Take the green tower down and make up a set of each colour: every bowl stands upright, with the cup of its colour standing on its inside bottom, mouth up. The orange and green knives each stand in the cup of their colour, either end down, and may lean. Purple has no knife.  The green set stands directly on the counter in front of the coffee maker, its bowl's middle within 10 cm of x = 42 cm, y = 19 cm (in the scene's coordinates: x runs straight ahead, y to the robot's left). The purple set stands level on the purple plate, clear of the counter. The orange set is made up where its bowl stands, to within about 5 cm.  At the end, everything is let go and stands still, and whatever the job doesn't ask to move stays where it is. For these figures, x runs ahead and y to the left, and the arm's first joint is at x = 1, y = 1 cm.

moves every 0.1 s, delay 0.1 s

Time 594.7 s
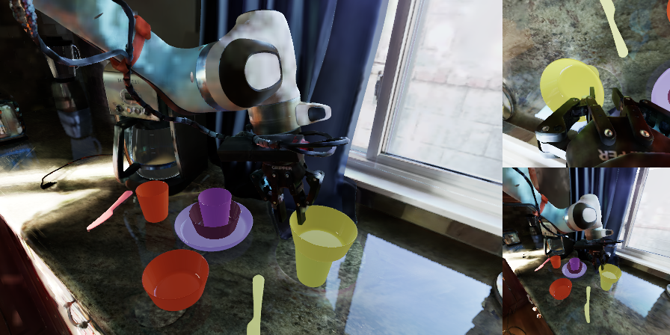C528 R521590370520597486416524549035e423483306

R504507502
R504507502
R504507502502500498466
R503507501501500498466
R502505500501500499469
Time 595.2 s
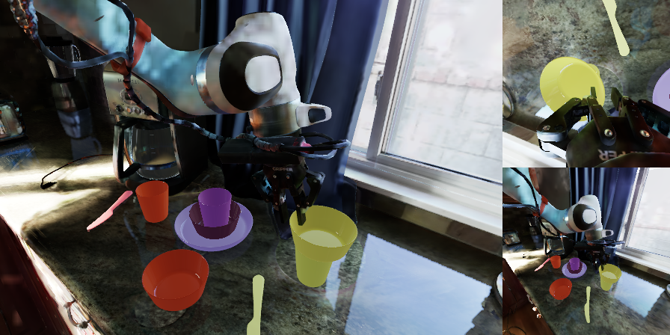C528 R521591370521597487416525548027e423483306

R501503500500501499479
R500500501500501499488
hold
hold
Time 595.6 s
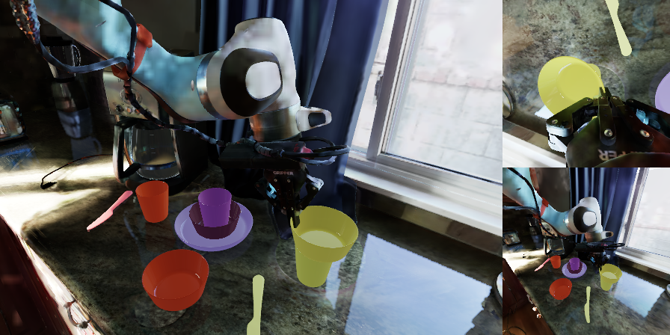C528 R522592370522597487416525548003e424483306

hold
hold
hold
R499499501
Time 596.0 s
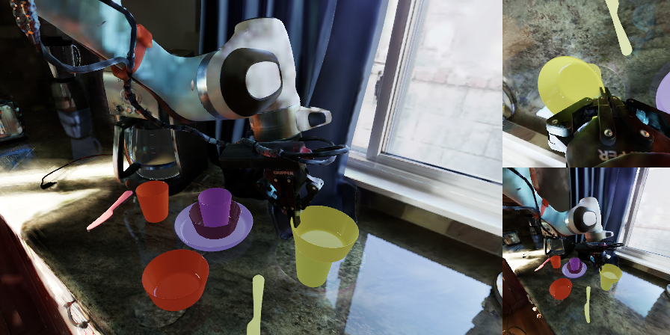C528 R522592370522597487417526549002e424483306

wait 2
R497497501
R496495501
R491489502
R487483502
R483479501
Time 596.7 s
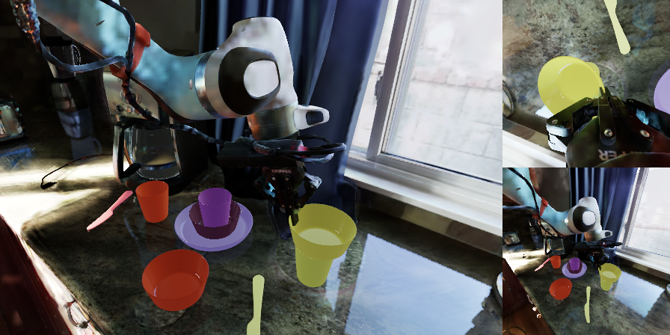C528 R521591371523597488417526549002e423483306

R479476499
R480480497
R482484495
R486490494
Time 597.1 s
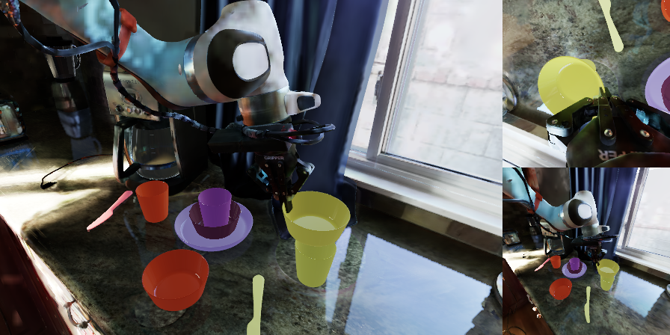C528 R518586374524596488417527548002e420481305

R489495493
R492498493
R492498494
R493498494
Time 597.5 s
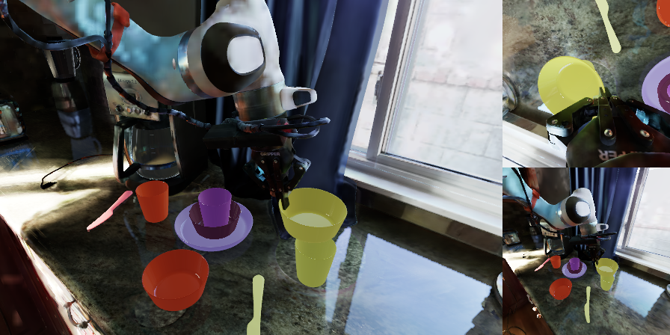C528 R517584373524596488417527548002e419480304

R493498494
R494497496
R495498497
R497499499
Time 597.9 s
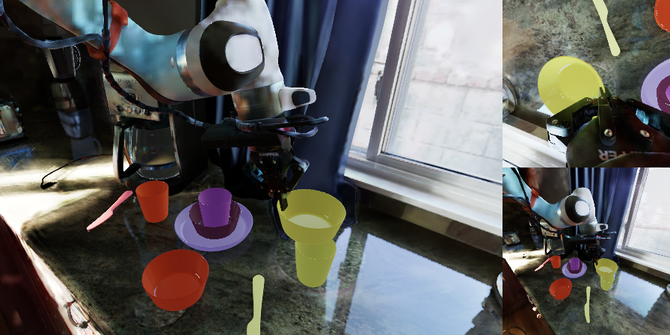C528 R516584372523596487417527548002e418480304

R498500500
R498501501
hold
hold
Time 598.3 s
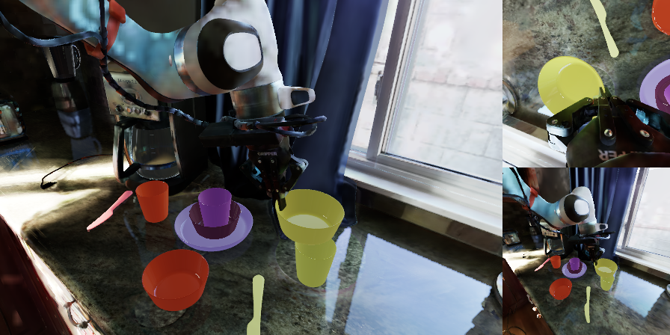C528 R515584372522597487417526549002e418479304

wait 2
R498500502
R494500503500501501498
R485501505500502500498
R477502506500504500498
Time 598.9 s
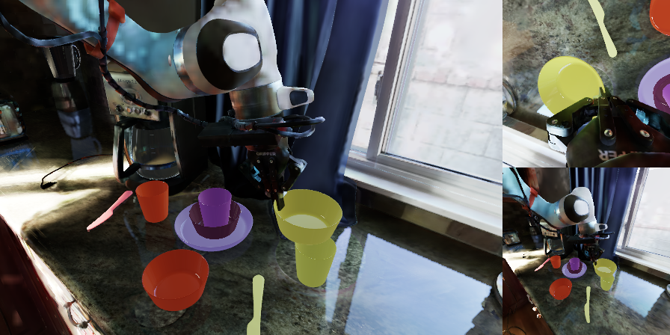C528 R514584372522597487417525549002e417479304

R467503507500507500498
R460504508500508500498
R456504508500509499498
R455504508500509499498
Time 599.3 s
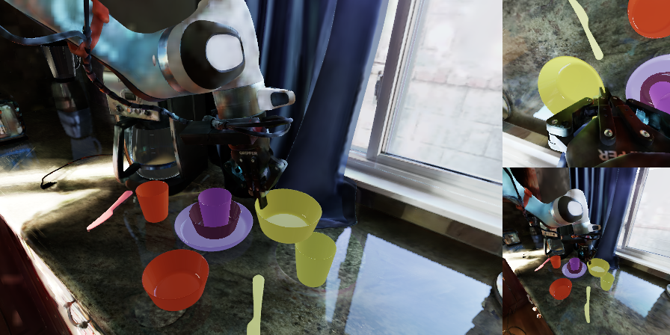C528 R504586375520597486419525553002e414478303

R455504507500510499498
R456504506500510499498
R457504506500510499498
R457504507500510499498
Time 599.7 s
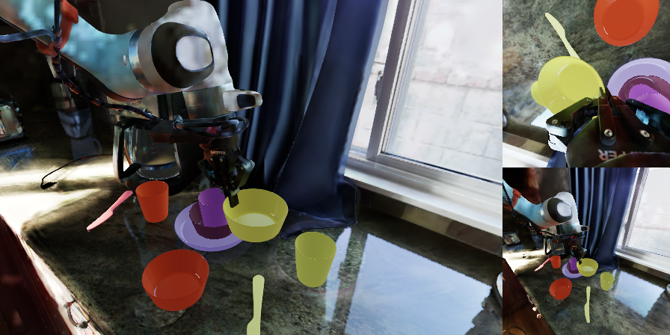C528 R491587379519597484424525560002e410477302

R457504507500510499498
R457504508500510499498
R458504508500510499498
R458504508500510499498
